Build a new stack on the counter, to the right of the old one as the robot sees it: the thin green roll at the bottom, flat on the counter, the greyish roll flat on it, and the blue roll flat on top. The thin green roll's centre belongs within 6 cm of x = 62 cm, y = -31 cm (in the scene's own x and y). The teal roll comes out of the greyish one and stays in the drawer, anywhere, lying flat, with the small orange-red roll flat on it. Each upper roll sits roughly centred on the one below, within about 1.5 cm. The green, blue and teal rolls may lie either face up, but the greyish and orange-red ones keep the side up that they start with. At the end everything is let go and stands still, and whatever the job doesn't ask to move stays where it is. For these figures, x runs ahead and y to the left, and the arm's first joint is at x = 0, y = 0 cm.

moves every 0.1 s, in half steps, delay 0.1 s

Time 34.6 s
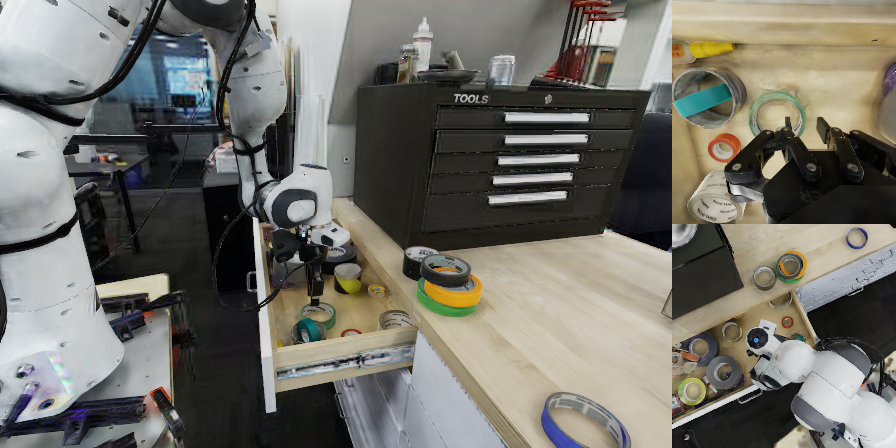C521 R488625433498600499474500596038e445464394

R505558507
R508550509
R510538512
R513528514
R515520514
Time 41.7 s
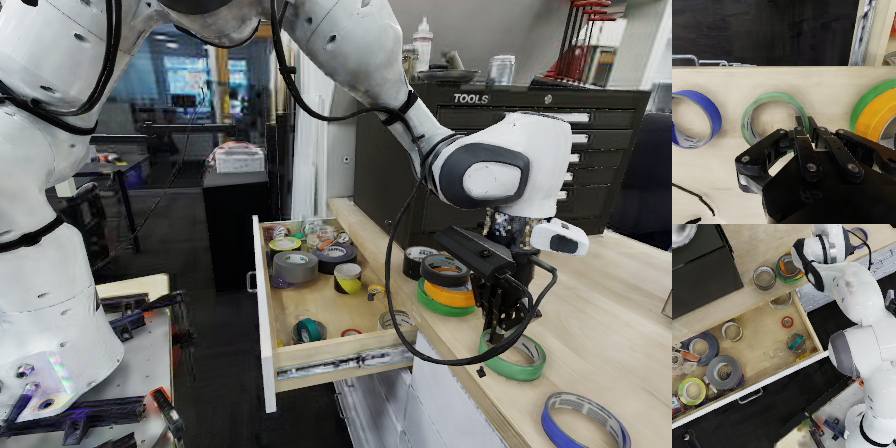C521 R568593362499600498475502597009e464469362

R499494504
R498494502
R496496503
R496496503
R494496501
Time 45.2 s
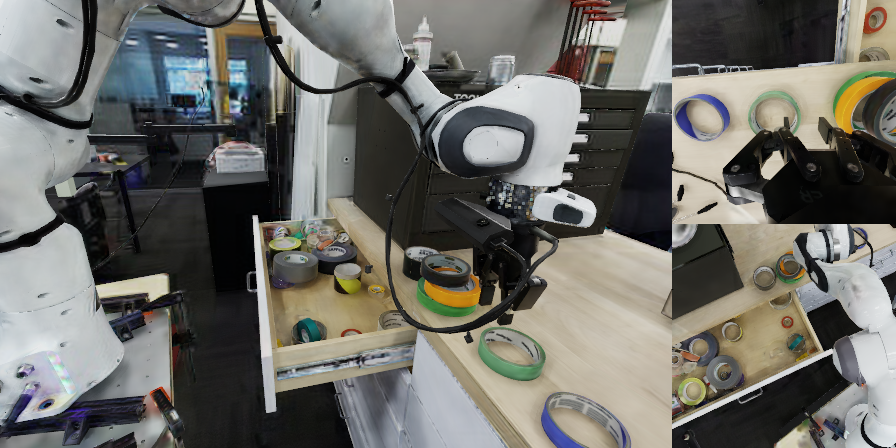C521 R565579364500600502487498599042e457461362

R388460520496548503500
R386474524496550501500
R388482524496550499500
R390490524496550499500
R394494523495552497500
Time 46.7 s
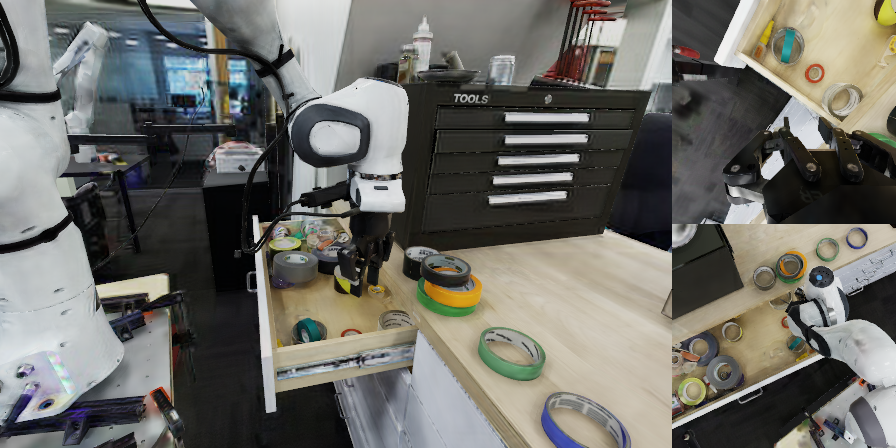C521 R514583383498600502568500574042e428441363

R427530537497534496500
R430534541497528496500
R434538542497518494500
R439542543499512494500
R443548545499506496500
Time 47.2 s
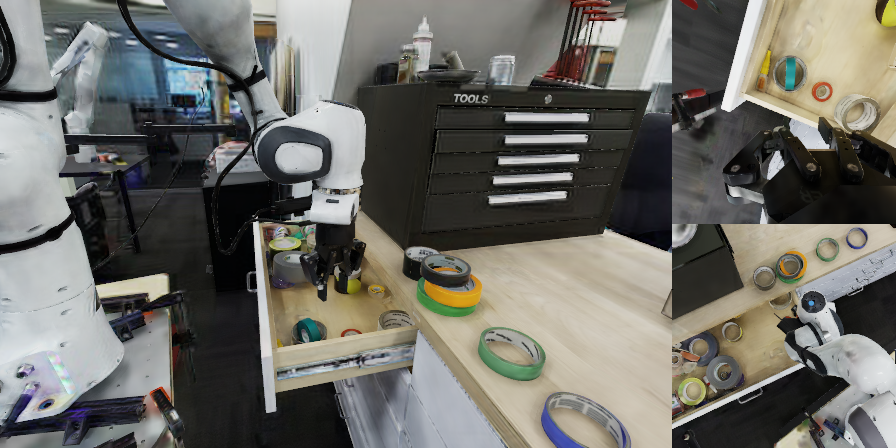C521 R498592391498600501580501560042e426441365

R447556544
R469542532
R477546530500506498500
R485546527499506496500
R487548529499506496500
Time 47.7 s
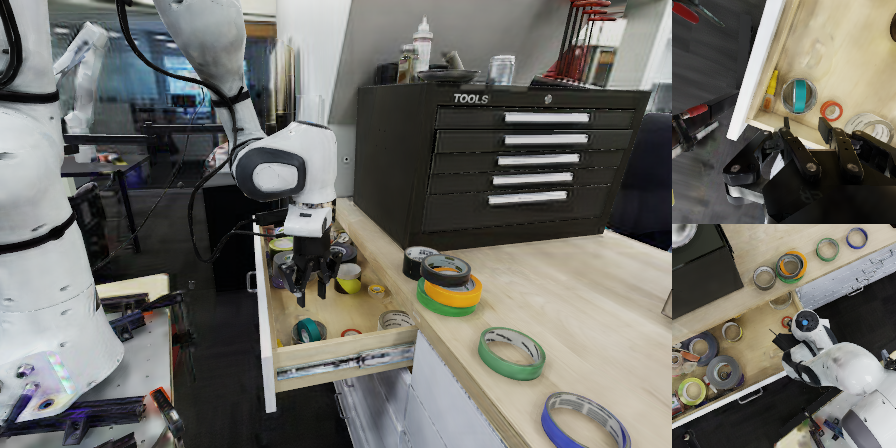C521 R489600396499600501580500560042e428442369

R492538524
R498536521
R503534516
R507532515
R508530513
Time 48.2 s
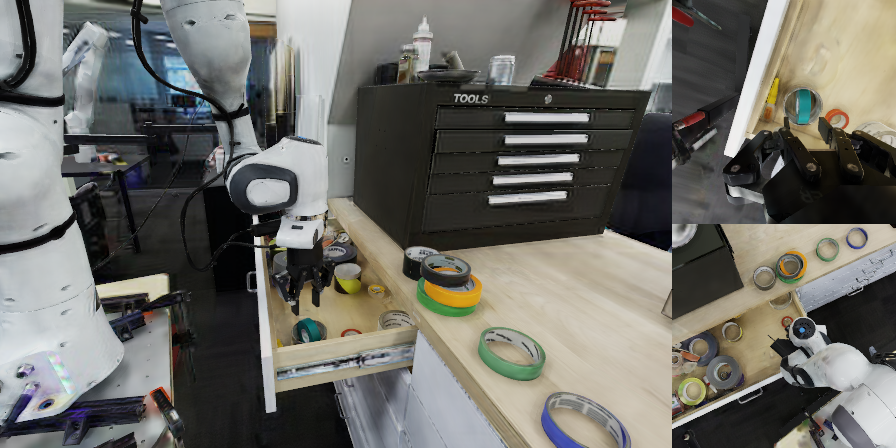C521 R486606398499600501580500560042e432445373

R510528512
R512526512
R513524514
R515524514
R517518513
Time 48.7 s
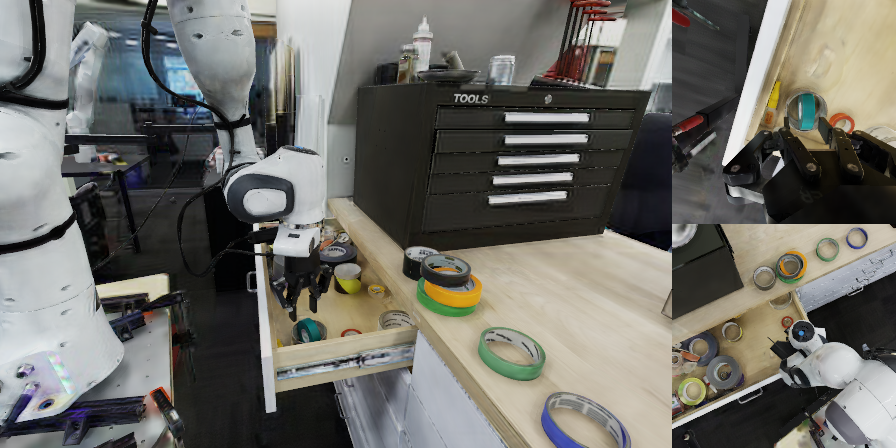C521 R485610399500600501581500559042e434447376

R518512511
R518508509
R518506509
R518504509
R518504509
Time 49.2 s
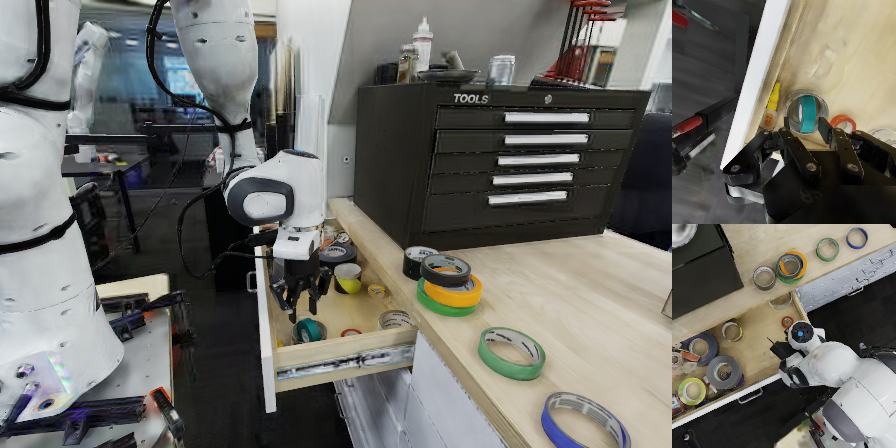C521 R485611399500600501581500559042e436448377

R516504507
R511506506
R505504503
hold
hold
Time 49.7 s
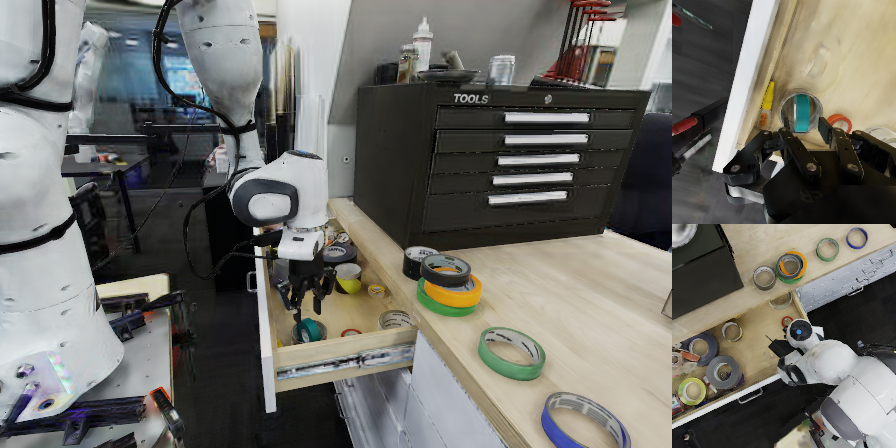C521 R487612400500600501581499559042e437449377

hold
hold
hold
R500518500
R502538502
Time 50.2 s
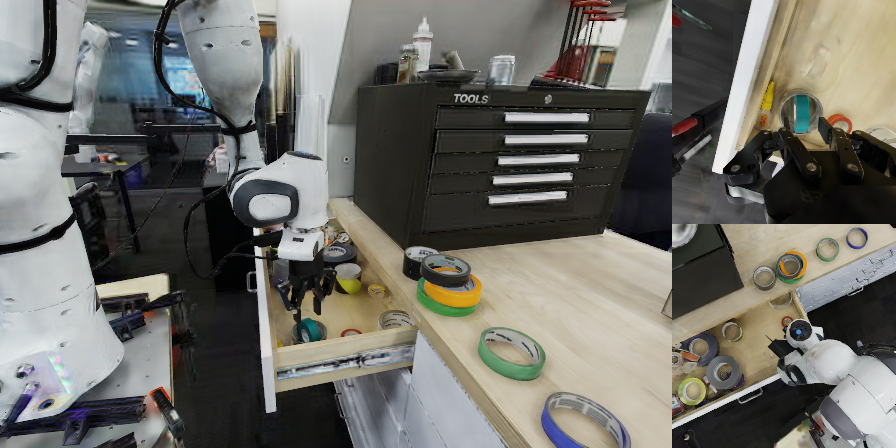C521 R487612400500600501581499558042e438450378

R502552500
R504562499
R504550499
R506534499
R506516501
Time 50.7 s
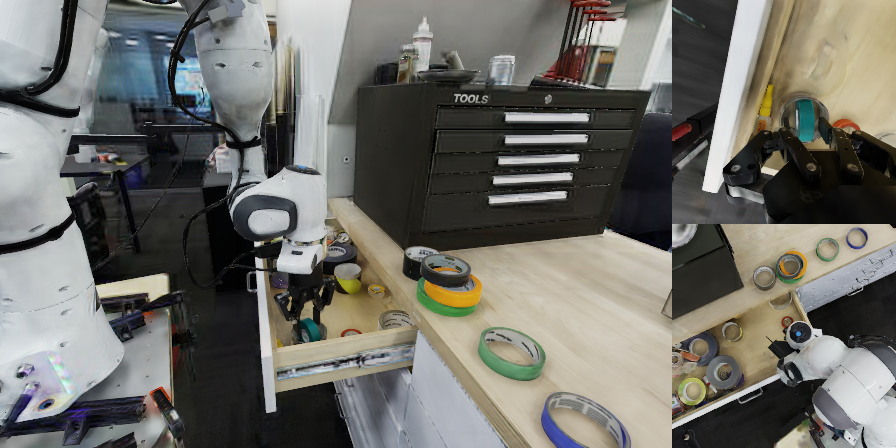C521 R487620400500600501582499557042e443454380

R506506501
R504500499
hold
R502500498500496502460
R500500498500496502460
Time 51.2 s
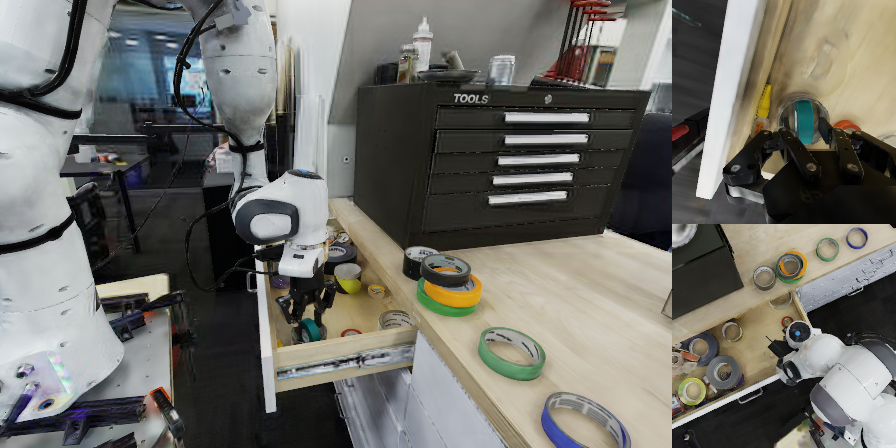C521 R487621401500600501582499557041e444456381

R500500498500498502461
R498500498498498502470
R498500500498500502479
R498500500498500502479
R498500500498500500479
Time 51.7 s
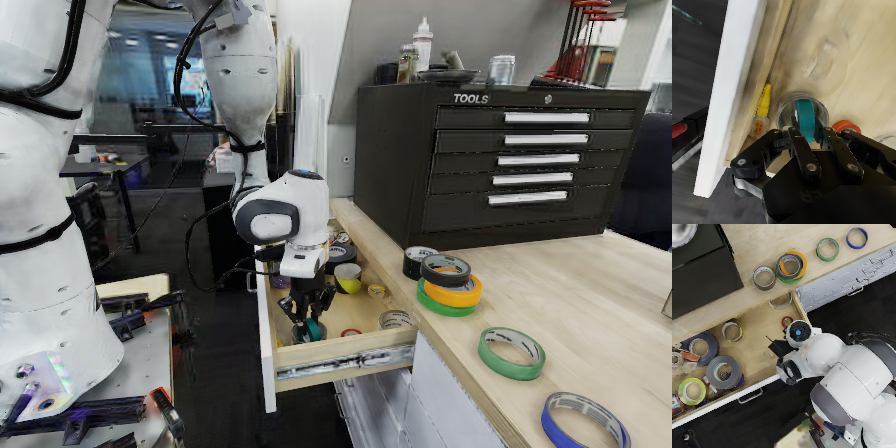C521 R488621401500600501581499558021e445456381

hold
hold
hold
hold
R493472497
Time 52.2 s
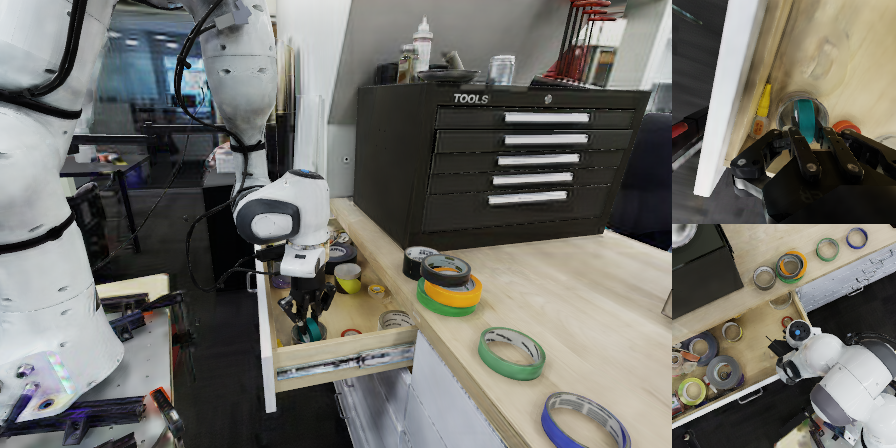C521 R488621401500600501581500559021e444455381

R489442494
R489412494500500502490
R491388497500500502490
R486380513491492508490
R481382528482484513490
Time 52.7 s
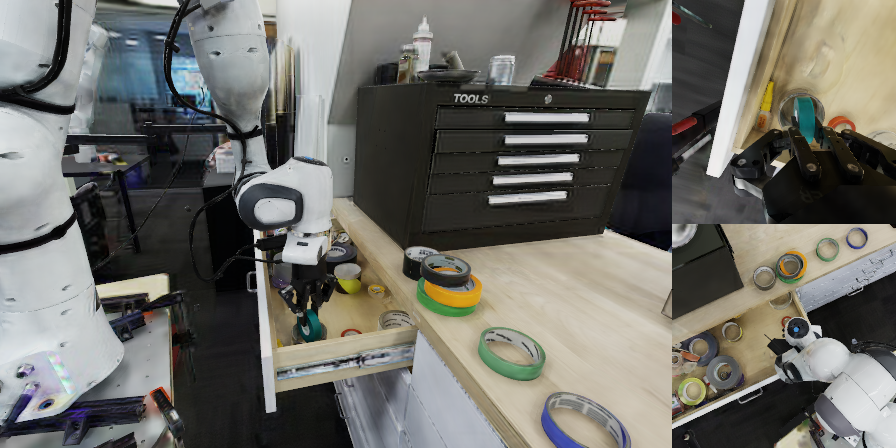C521 R488611401497600498580504560021e437450379

R473404552473480519490
R474424570467478522490
R479458577463476523490
R487484575461474523490
R495518572459472523490
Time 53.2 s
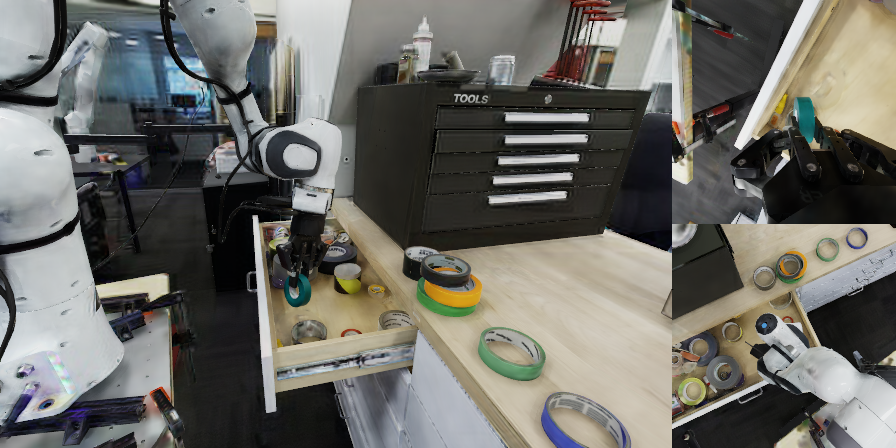C521 R479596413481596479566528570021e428447381

R500544567459472523490
R506572556458472524490
R509588549458472524490
R516596534461472523490
R520592523467476520490
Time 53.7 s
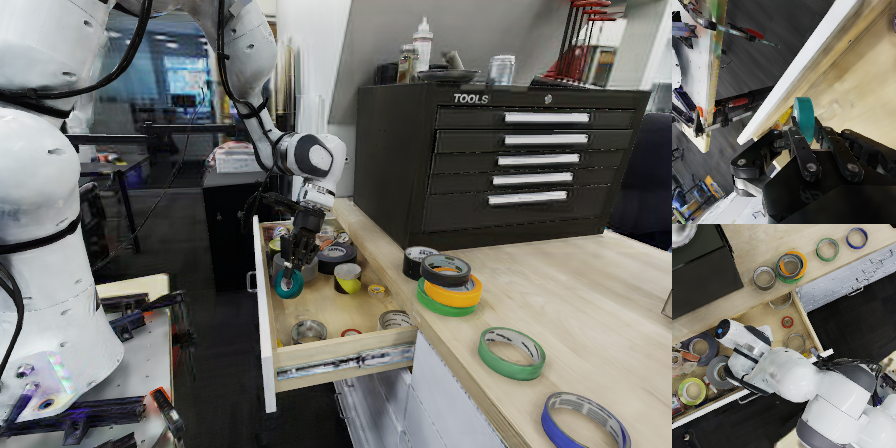C521 R474604424471584454546555570021e435459397

R525582514473478517490
R528556507482484511490
R527544505487486506490
R525534502491488504490
R522528500492490503490
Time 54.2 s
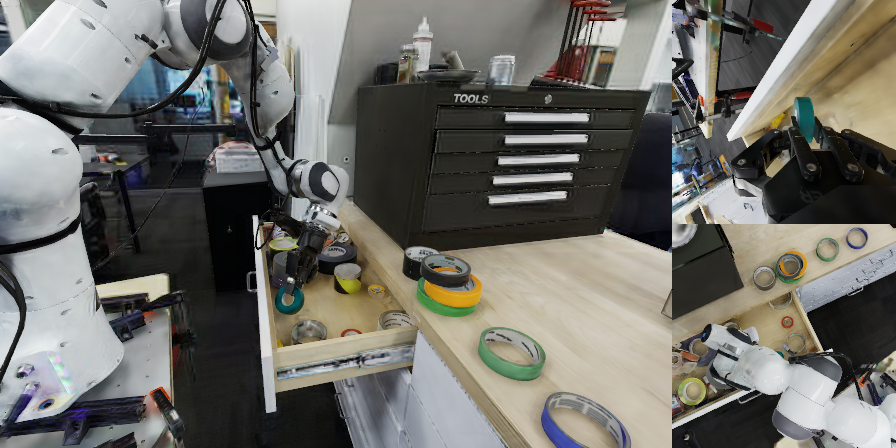C521 R475615426468575442536566566021e441474408

R518526499494492503490
R518524497494492501490
R518524497494492501490
R516524497494492501490
R516524497494492501490
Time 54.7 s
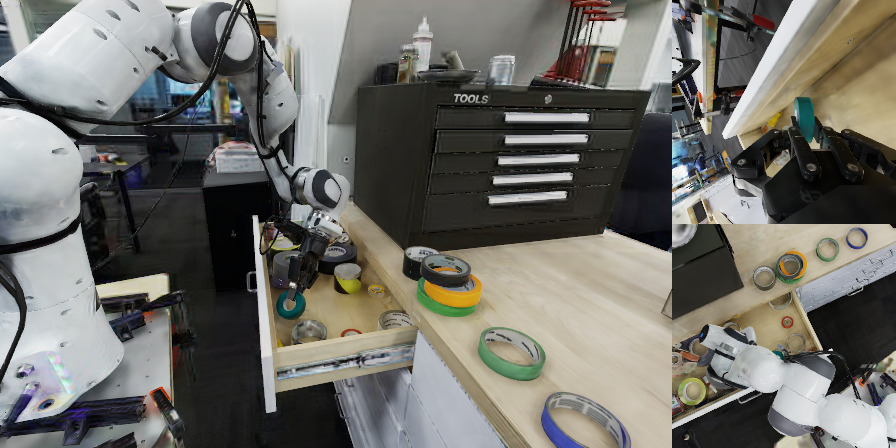C521 R475619426467572439532570564021e443480411

R515518495496492501490
R515512495498494498490
R515506495498494498490
R515502495
R515502495
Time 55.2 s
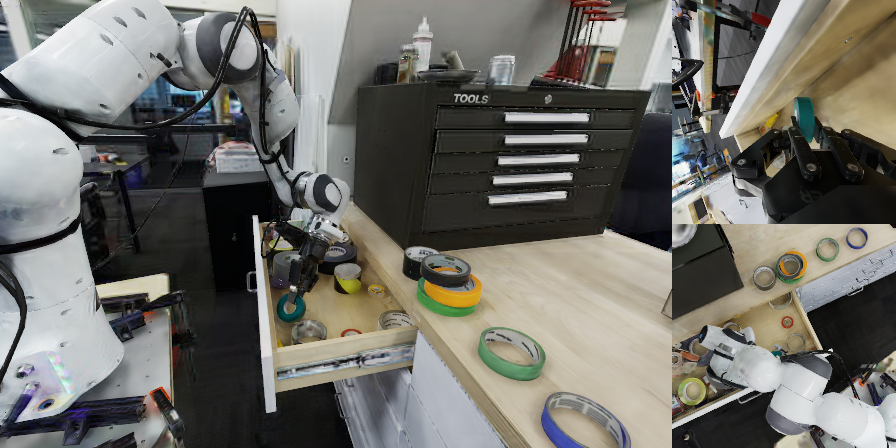C521 R475621426467571437531571564021e443483412

R515504493
R511504494
R508504497
R504504497
hold
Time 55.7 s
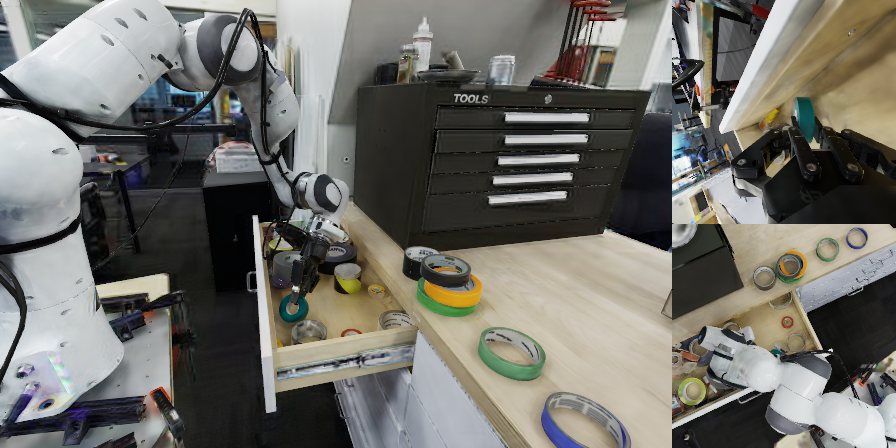C521 R477621426470570436530571564021e443483412

hold
hold
hold
hold
hold
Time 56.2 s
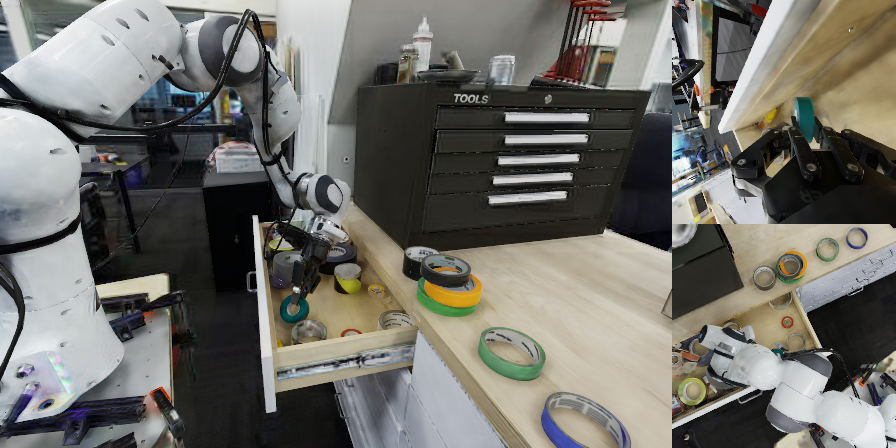C521 R477622426469571436529571564021e444483412

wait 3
R500502500
R500506500
R500506500
R500506500
R500504500500500500540
R500504502500500500540
R500504502502500500540
R500504502502500500540
R500504502502500500532
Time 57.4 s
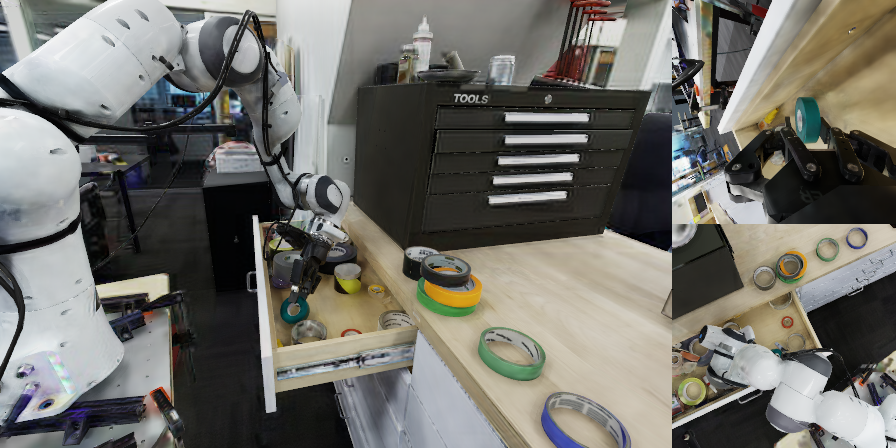C521 R477622425469570436529571564047e444484412

R500504502502500500523
R500504502502500500514
R500502502500500500505
hold
hold
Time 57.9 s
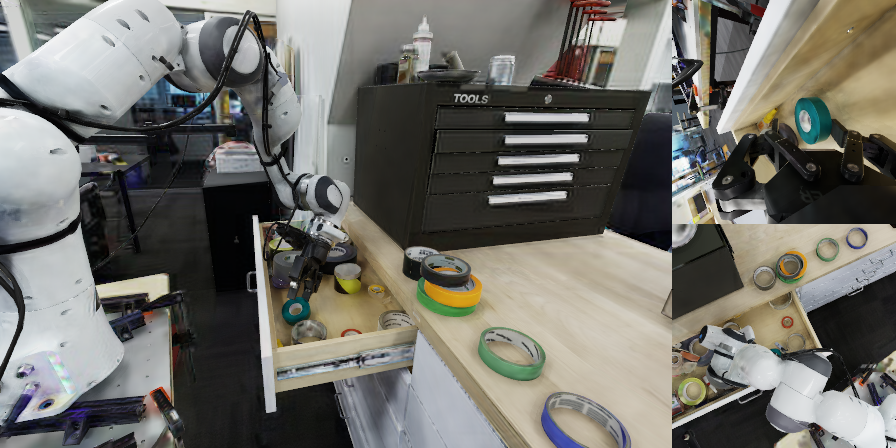C521 R477622426469571436530571564070e444484412

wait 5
R513494526502502500500
R525490550
R543472557509504494500
R554456551517506491500
R561444526522508488500
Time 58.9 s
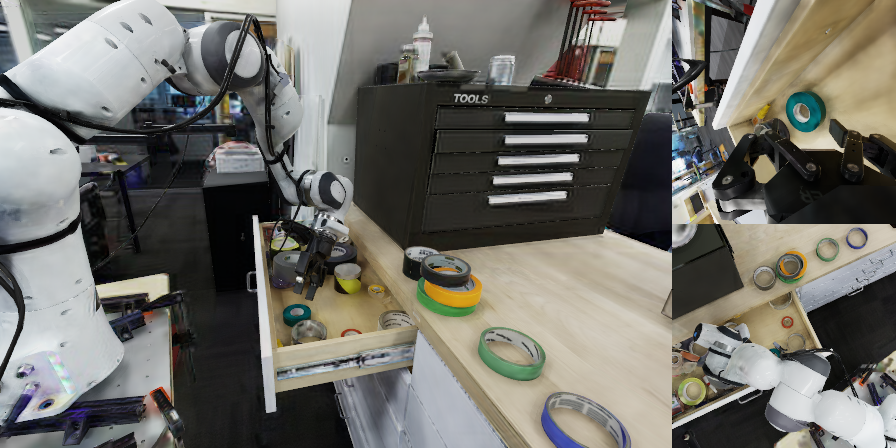C521 R483621433472574439532567567070e445484411

R565432501526510487500
R565430474530510487500
R559430453534510486500
R549438434536508485500
R541444424538508485500
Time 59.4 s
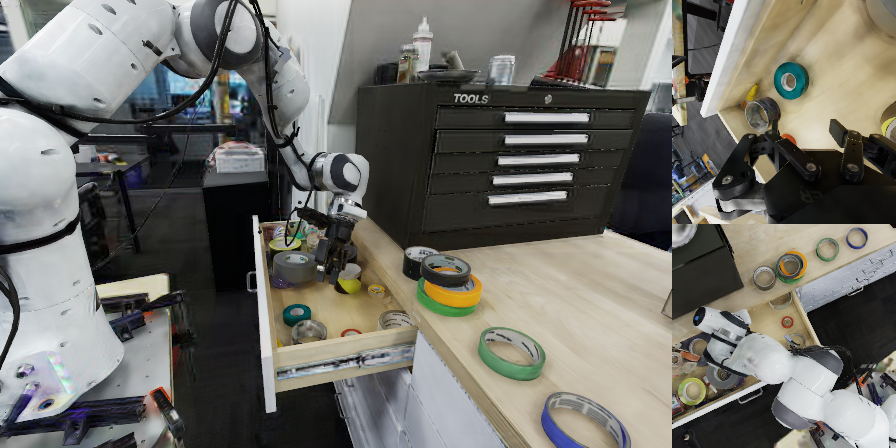C521 R499612432478586454543551574070e446475404

R532458415538506485500
R525470412538506485500
R518488409538506485500
R514502410538506485500
R507522413538506485500
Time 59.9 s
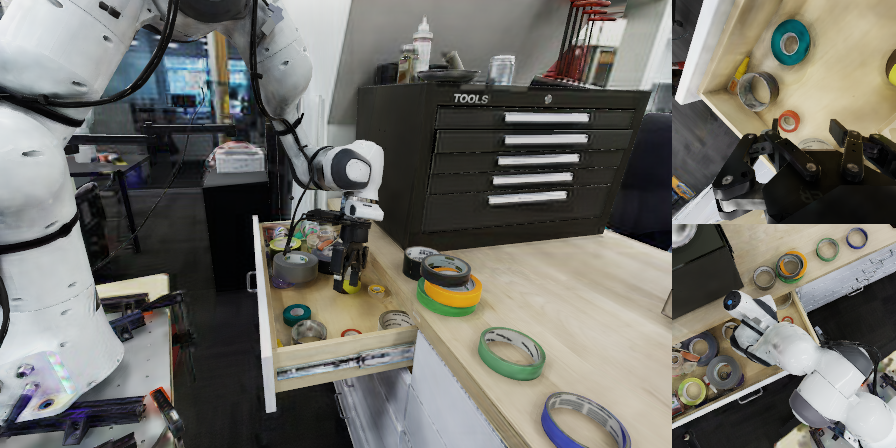C521 R510609418488596474552529581070e446463392

R504534418536504485500
R494524442527502491500
R491528459523502492500
R490528475521502492500
R491530481521500492500
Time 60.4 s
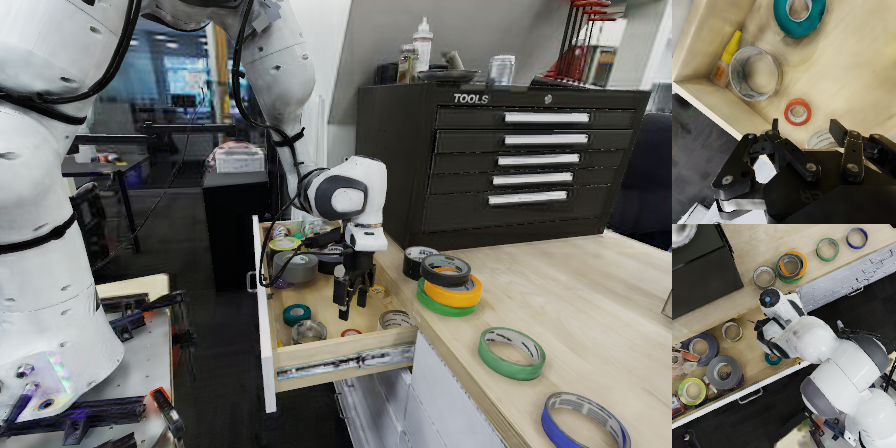C521 R512617407495599490556511582070e449462385

R493528483515500493500
R495528485511500496500
R496526491509500496500
R495524495509498496500
R495522495508498497500
